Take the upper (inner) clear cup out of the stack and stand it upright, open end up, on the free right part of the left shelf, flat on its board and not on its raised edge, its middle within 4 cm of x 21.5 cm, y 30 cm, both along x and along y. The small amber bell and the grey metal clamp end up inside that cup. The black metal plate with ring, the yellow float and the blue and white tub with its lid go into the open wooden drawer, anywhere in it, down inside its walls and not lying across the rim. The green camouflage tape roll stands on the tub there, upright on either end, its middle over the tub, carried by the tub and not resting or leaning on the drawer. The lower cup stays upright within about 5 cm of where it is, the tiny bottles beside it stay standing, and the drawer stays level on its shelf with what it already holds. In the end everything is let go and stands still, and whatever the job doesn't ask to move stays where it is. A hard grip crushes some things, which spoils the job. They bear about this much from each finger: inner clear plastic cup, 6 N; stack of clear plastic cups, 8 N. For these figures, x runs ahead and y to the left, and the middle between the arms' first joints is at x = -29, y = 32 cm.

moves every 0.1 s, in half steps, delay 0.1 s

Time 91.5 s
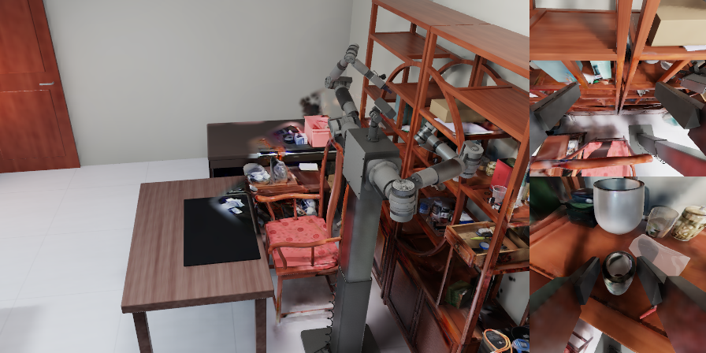C531 R751792803571553546555500416037e730751694 L681726879578562509513497401080e605731930

R446486445508500511490e510456459
R430486416508500513490e514438439
R426490389506502515490e509426427
R432496376502504514490e504424424
R443504372498506510490e499430427
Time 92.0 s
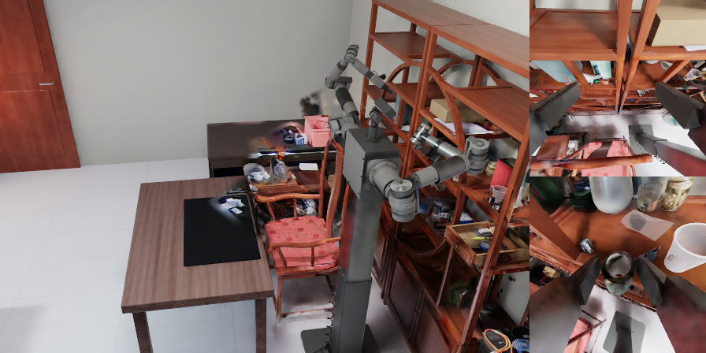C531 R733791783563560549552513416037e732740683 L681726879578562509513497401080e605731930

R459506388497506506490e495444441
R479502430e496466461
R494498471e499486482
R501500494
hold
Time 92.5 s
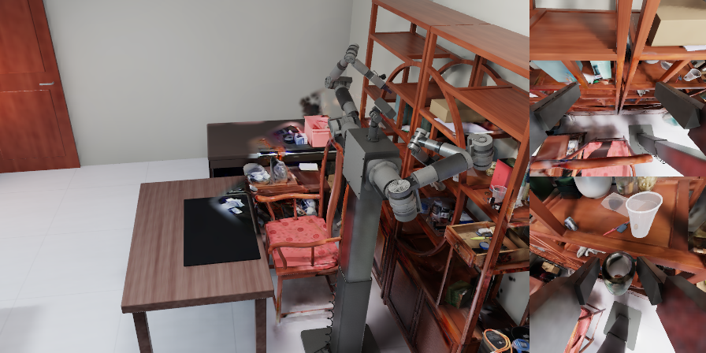C531 R725792764562564546549514414037e732729671 L681726879578562509513497401080e605731930

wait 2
R511526469493508503490e503504492
R540586387479528507490e512514474
R560636295463544506490e520524452
R555644239453552505490e521530443
R535612248455548503490e519528446
